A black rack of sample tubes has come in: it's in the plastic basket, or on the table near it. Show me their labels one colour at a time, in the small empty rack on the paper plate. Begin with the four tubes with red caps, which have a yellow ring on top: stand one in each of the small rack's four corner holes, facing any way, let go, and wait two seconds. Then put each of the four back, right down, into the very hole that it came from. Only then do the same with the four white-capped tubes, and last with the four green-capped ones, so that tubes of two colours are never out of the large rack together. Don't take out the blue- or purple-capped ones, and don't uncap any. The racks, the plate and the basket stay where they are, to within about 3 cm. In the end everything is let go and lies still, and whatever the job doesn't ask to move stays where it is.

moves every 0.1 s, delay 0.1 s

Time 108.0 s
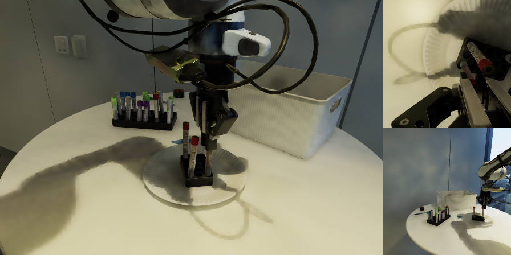C526 R506560360501600500456500590016e419461283

R497495498
R496490498499500501490
R496486498
R496484499
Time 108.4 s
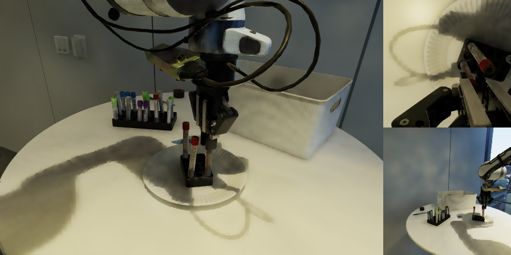C526 R506559360500600499455501590016e419461283

R495480500
R494477501
R494468501
R493461501
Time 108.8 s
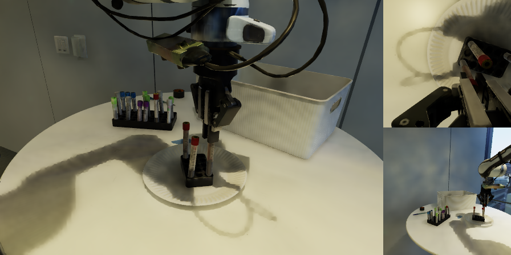C526 R506553359500600498456502590016e419461282

R493446501
R493435502
R488434513501495500490
R484438525501490501490
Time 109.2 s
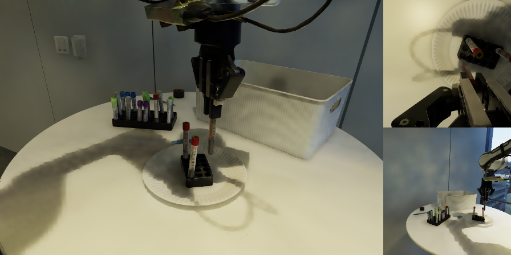C526 R506540359500600498455502589016e418462281

R479455536501484501490
R478470543500480501490
R483485536499483501490
R485492537499481501490
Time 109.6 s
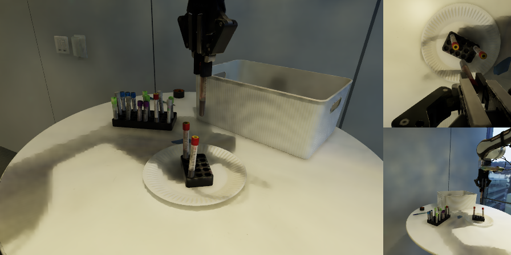C526 R501525368500600500442501581016e418461281

R485495539499479501490
R484496542500476501490
R482496544500475501490
R482498543500474501490
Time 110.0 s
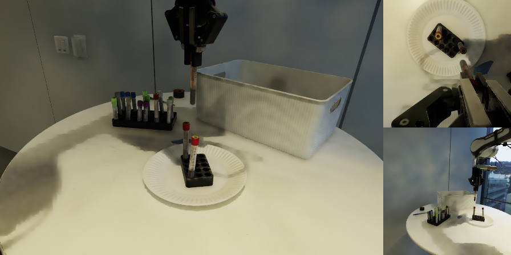C526 R497524379500600499425501566016e421461286

R483499543500474501490
R484500542500474501490
R484501542500474500490
R485502543500474500490
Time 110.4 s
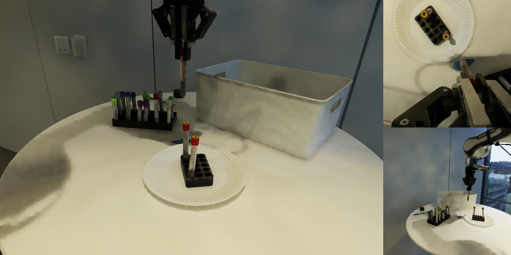C526 R491524392500600499409501540016e424460293

R484502543501474500490
R485503544501474500490
R485503545501474500490
R485504546502474500490
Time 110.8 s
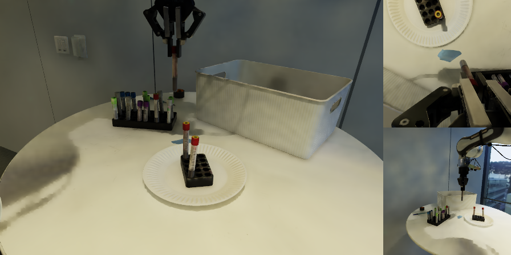C526 R486525403500600498401500514016e426460300

R485504548502474500490
R484506550502474500490
R484507551502474500490
R484510552502474500490
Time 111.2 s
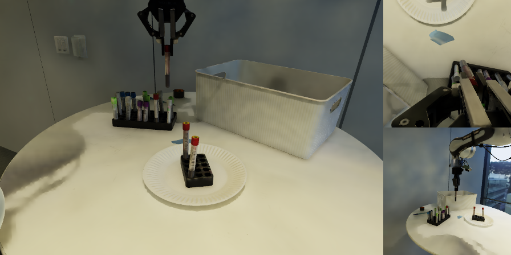C526 R481526415500600498401500487016e428461309

R483513553502475500490
R488511543502481500490
R489518539502485500490
R490525537502486500490
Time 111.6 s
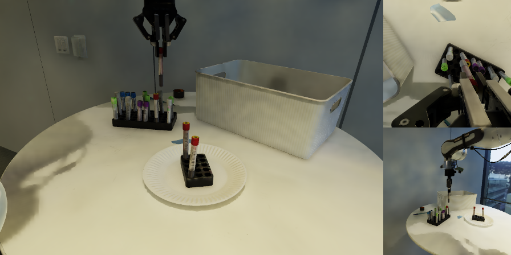C526 R476530426500600497406499465016e429463318

R491526533503488500490
R493531525503493500490
R496532517503496500490
R497531510503499501490
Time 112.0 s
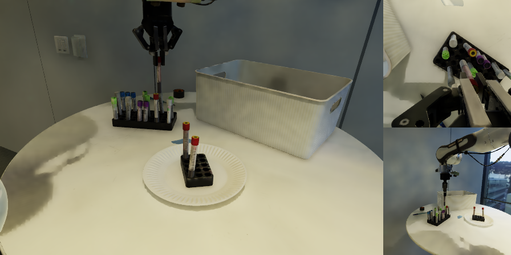C526 R475538433501600497410500456016e429464323

R497529505503500501490
R496525503503500501490
R497518502503500501490
R497515502503500501490
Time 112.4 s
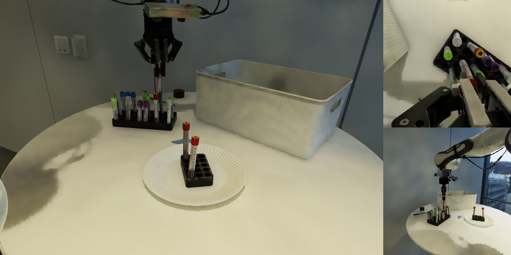C526 R475545434501600497411499455016e430465325

R497513502503500501490
R497513502504501500490
R497513502504501500490
R497513502503501500490
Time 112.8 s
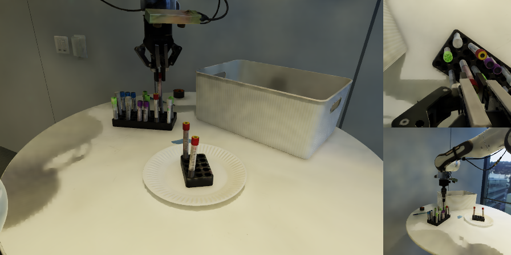C526 R475549434501600497411499455016e430465326

R497513501503501501490
R497511502503501501490
R497508502503501501490
R498506502503501500490
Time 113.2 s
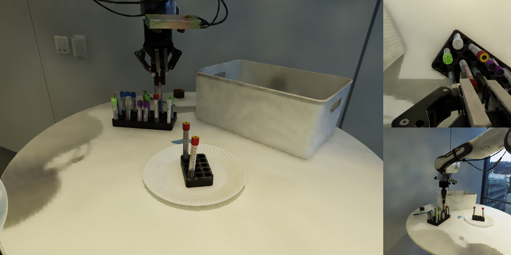C526 R475551434501600497411499455016e430465326

R498504502503501500490
R498503502503501500490
R498503502503501500490
R497503501503501501490
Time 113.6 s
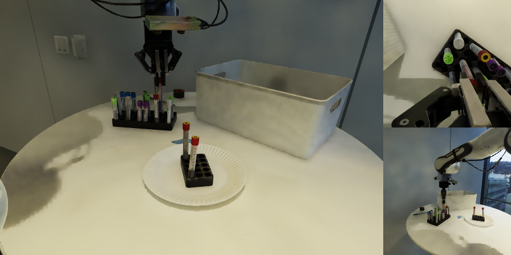C526 R475552435501600498411500455016e430465326

R497501500
R497499498
R498497497
R498497497
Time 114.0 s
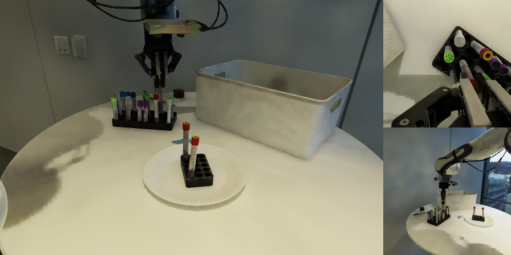C526 R474553435500600499410500455016e430465326

R499497498
hold
hold
hold
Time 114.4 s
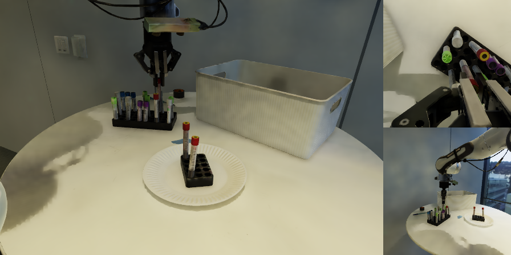C526 R474552434500600500410500456016e430465324

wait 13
R501504501
R502506500
R502507499
R501509499
R500510498
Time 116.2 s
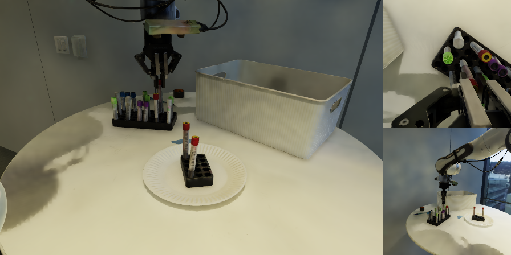C526 R474554435500600500410500456016e430465325

R500509498
R500506498
R500504498
R499502498
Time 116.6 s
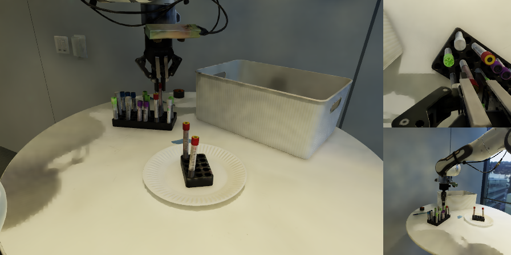C526 R475556435500600500410500456016e430465326

R499501498
R499501498
R499500498
R499500498
R499500498
R499502498
R499505498
R499505498
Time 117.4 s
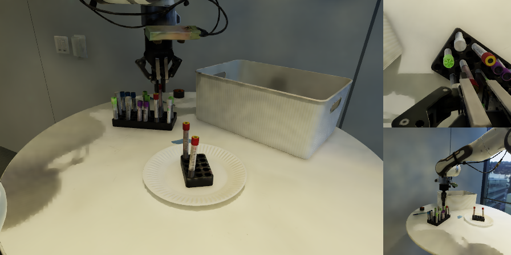C526 R475557434500600500410500456016e430465326

R499507499
R500507499
R500507499
R500506500
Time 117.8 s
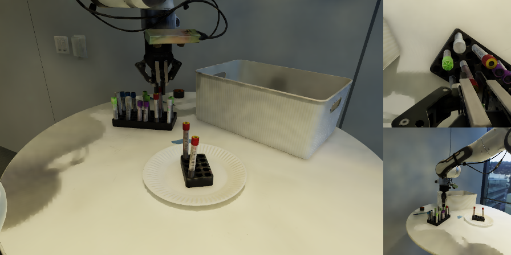C526 R474559434500600500410500456016e430465326

R500505500
R500504500
R500502501
R501501501
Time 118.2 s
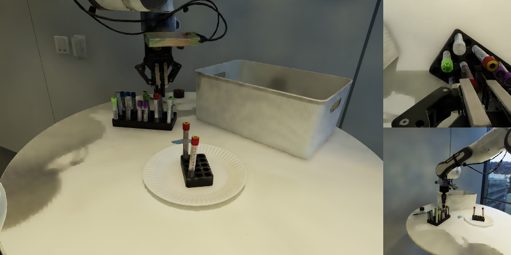C526 R474560434500600500410500456016e430465326

R501501501
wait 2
R501501501500499500515
R501501501500499500515
R501500501500499500515
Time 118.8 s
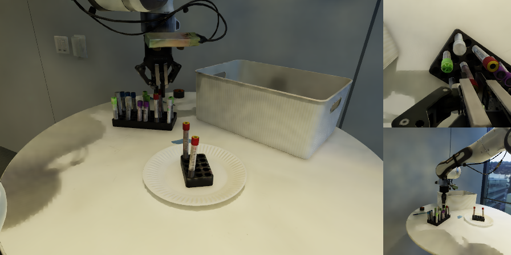C526 R474561434500600500410500456024e430465326

R501500501500499500507
hold
hold
hold
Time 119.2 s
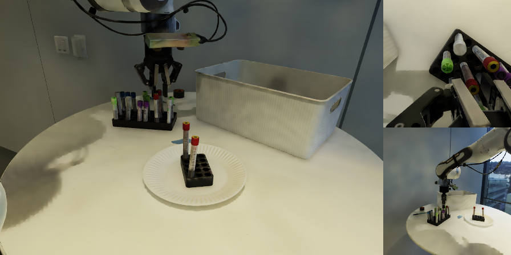C526 R474561434500600500410500456031e430465326

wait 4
R499493499499500500500
R499486498498500500500
R499479497
R498474495
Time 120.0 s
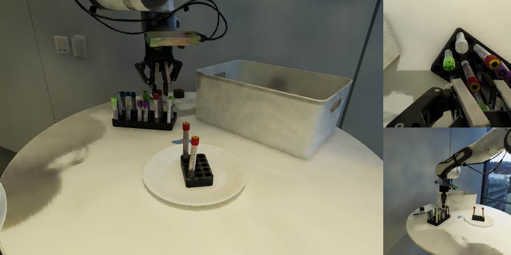C526 R475559435500600501411500455031e430465326

R501471486497503501500
R503470477497505501500
R507474463498510500500
R510477452498514500500
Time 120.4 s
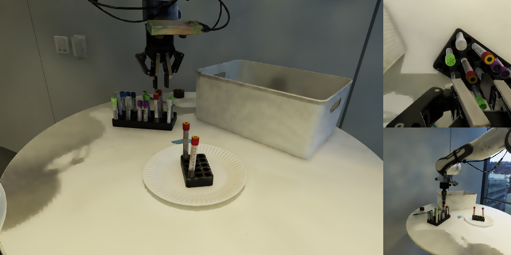C526 R476552433499600500410499457031e430464323

R510483449498516500500
R510489442498518499500
R510493439498519499500
R508496443497518498500
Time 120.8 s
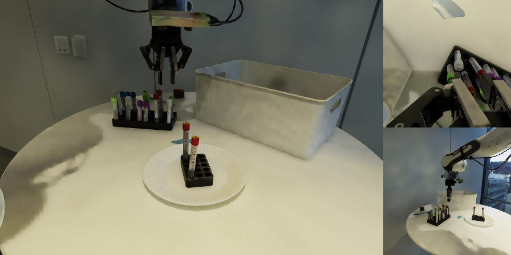C526 R481547422498600500404498472031e429462316

R508498442498519498500
R509499442499521498500
R507500449499518498500
R509500448500519498500
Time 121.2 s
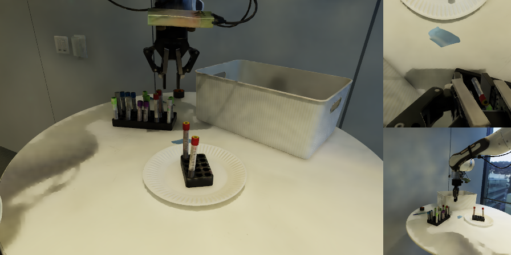C526 R485547411498600500401498487031e428461308

R510501447500520497500
R509502452500518497500
R509502450500518497500
R509502449500519497500
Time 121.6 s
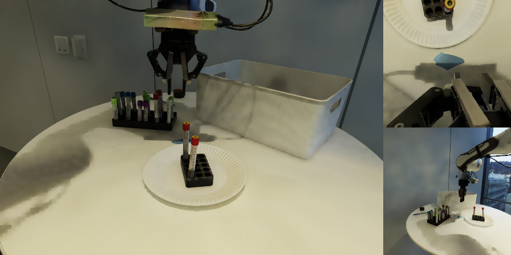C526 R489547398498600500400498506031e426460298

R510502449500518497500
R506501460500513498500
R504503465500511498500
R503504469500510498500
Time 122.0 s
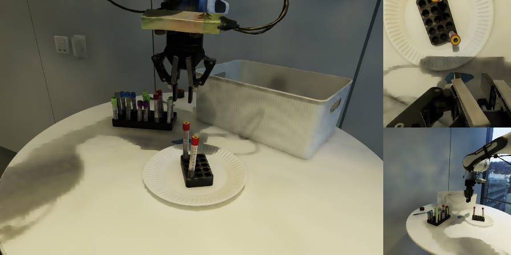C526 R493547387498600500402498519031e424460292

R503505470499510497500
R503505471499509497500
R502504475500507497500
R501506480500505497500
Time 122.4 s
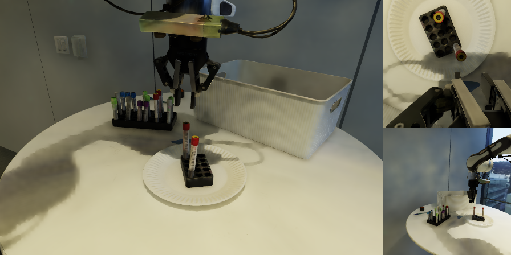C526 R494548381498600500403498526031e422460289

R500508484500504498500
R499511487499504498500
R499512488499503498500
R499512489499503498500
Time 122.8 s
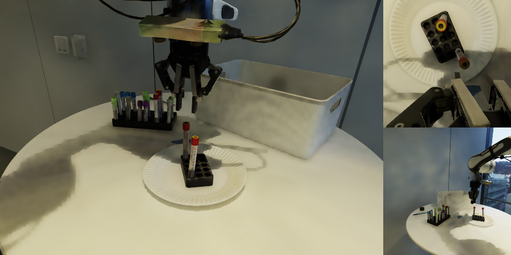C526 R494550380498600500404498527031e422460287

R499510489499503497500
R500507490499503497500
R500504490499502497500
R499503491499502498500
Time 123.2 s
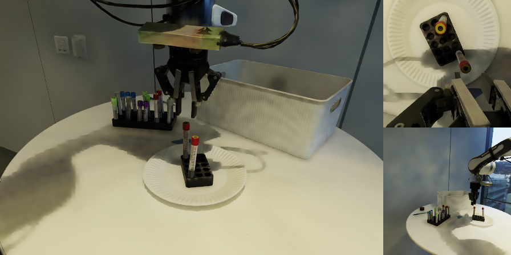C526 R494552379498600500404498528031e422460287

R499502491499502498500
R499502491499502498500
R499501492
R498500494
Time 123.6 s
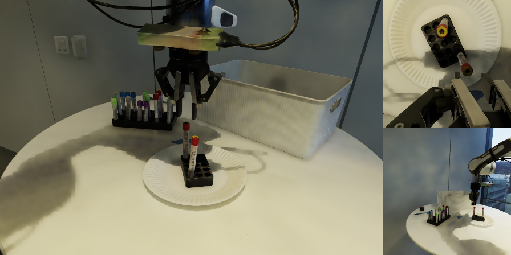C526 R495552378499600499404500529031e422461287

R498499497
hold
hold
R499501502
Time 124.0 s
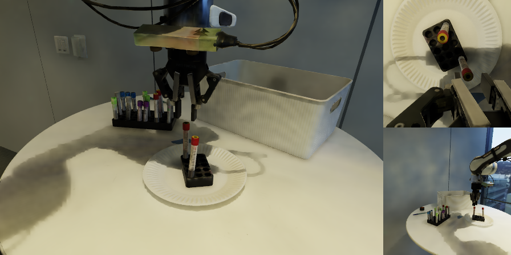C526 R494552376500600500405500530031e421461285

R500501503
R500501502
hold
hold
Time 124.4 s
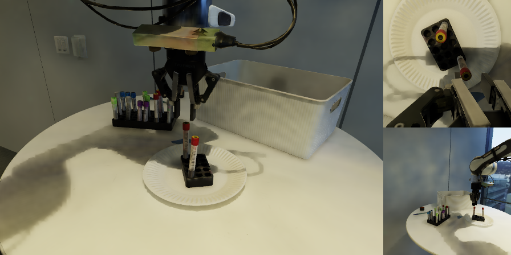C526 R494552377500600500404500529031e421461285

R502500501
hold
hold
hold
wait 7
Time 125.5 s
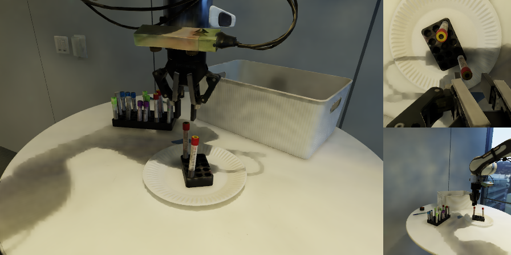C526 R494552377500600499404500530031e421461285

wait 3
R500505499
R500509498
R501516498
R501521498
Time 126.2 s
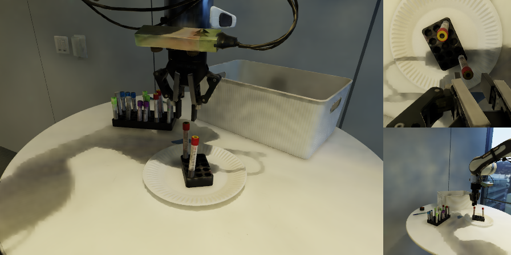C526 R495553377500600499405500530031e422461286

R500523498
R499522498
R498515498
R498509498
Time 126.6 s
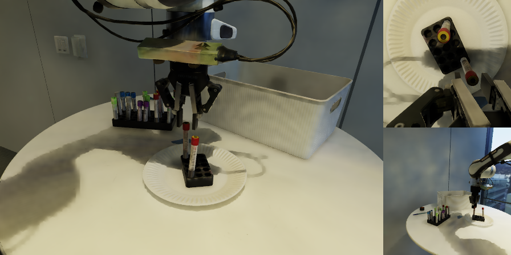C526 R495558377500600498405500530031e423460288

R498505498
R498503498
R498503497
R498503497
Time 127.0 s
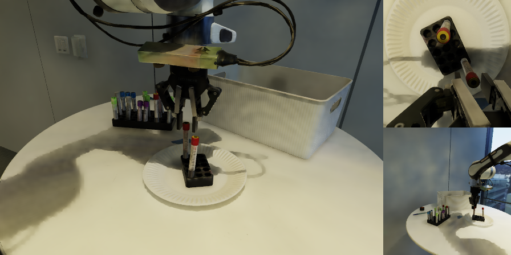C526 R495559377500600499405500530031e423460288

R498501497501500500470
R499500497501500500470
R499498498501499500473
R499498498501499500483
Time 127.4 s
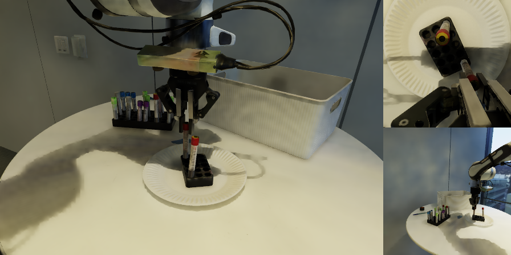C526 R495561377500600499405500530016e423460288

R499498499501500500485
R500499499501500500485
R500499499500500500485
R501500500
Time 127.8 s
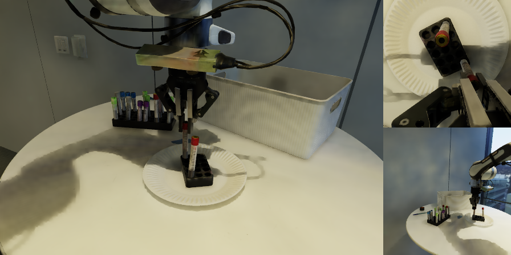C526 R495560377500600500405500530016e422461287

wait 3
R499496498
R496491496498500501490
R496486496
R496482497
R497477498
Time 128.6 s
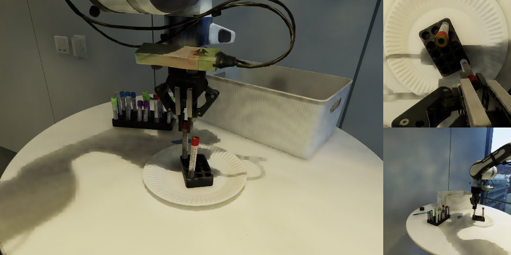C526 R494559376500600500405500530016e422461286

R497473498
R496469506498502500490
R495466514498503500490
R492466526498507500490
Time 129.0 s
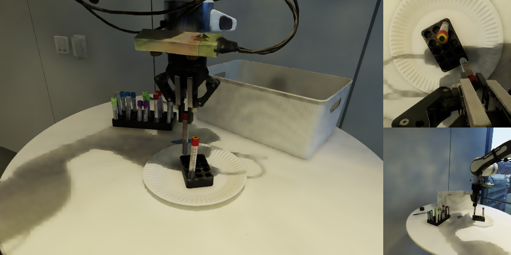C526 R495551377500600500404500530016e421461285

R490468536498511501490
R489472541498512502490
R488476547497514503490
R488479550497515503490
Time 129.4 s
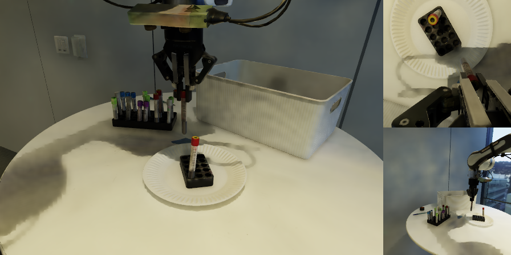C526 R493542385502600502407502538016e421460288

R488481553497517503490
R490487542497513503490
R491488543497514504490
R491488545497515504490
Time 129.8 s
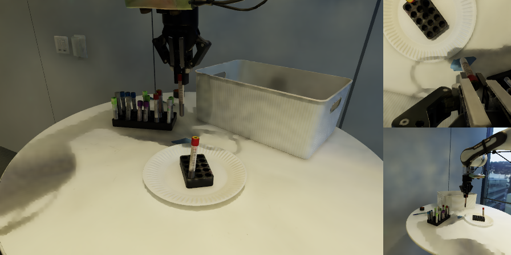C526 R491538395503600501412502548016e423460295

R489485551498517504490
R489489542498513503490
R489491544498514503490
R488492546498515503490
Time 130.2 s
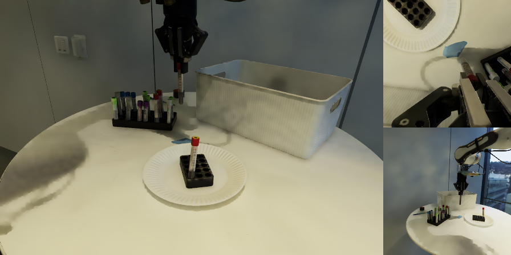C526 R491534407503600502419501559016e426460304

R488491552498518503490
R488493543498514503490
R487497545497514504490
R487500548497515504490
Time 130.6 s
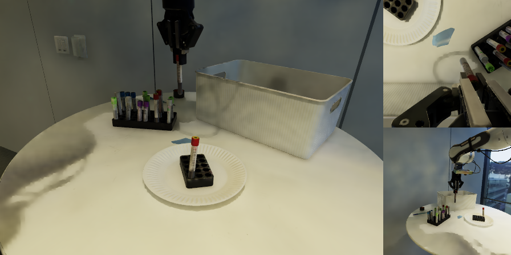C526 R489531418503600502428501569016e429462312

R485500554498517504490
R487501544498513503490
R486511543497512503490
R486519542497512504490
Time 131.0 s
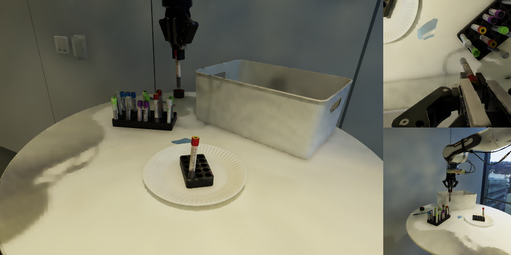C526 R488531429503600502437500578016e431464321

R485524542497512504490
R486532536498510504490
R487535530498507503490
R489534524499506502490
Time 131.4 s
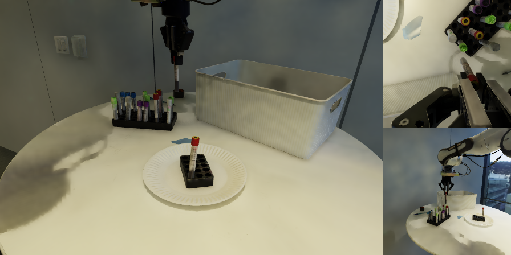C526 R487539437502600500443501582016e433467328

R489529519500505502490
R489525516500504502490
R488518512500503502490
R488516510500503503490
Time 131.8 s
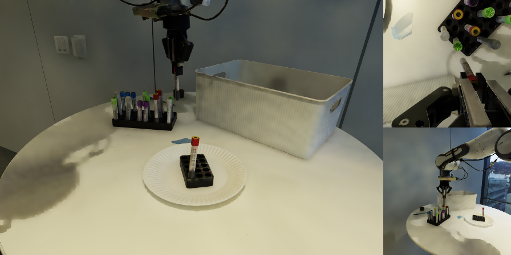C526 R487546440502600500445502583016e434469332

R487515508500503503490
R487516508500503503490
R488517507500503502490
R488518507500503502490
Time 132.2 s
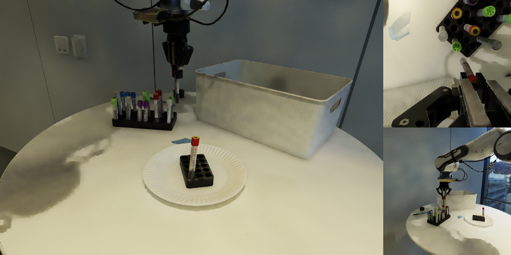C526 R487548441502600499445501584016e435469333

R488518507500503502490
R488515507500502502490
R488511506500502502490
R488509506500502502490
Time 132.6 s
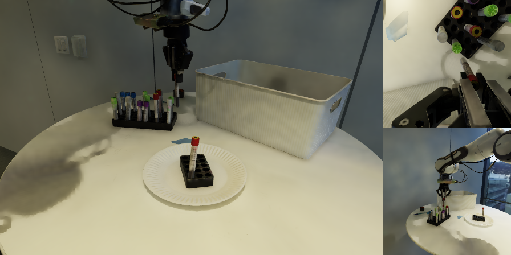C526 R487550441502600500445501584016e435469333

R487507506500502502490
R487507506500502502490
R488507506500502502490
R489506506500502502490
